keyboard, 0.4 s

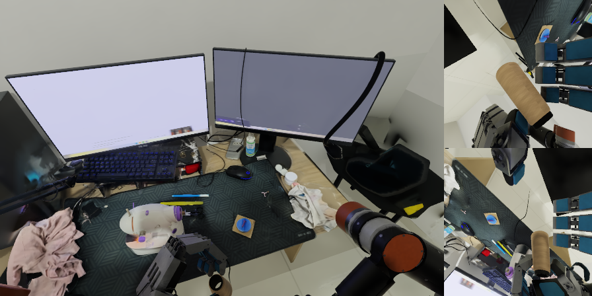R 130 595 114, -13 60 79, 95 -15 28, 73, tips -99 -54 143, -121 -142 145, -93 -159 142, -67 -177 139. L -20 568 161, 79 60 -10, 13 -1 99, 24, tips -100 65 136, -98 113 134, -62 112 121, -34 124 113. Base. Camera 743, -1 66 75, 100 1 0

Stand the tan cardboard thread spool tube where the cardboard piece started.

L> d22 w3 i1 e5 l1 x1 middle 1 -1 -1
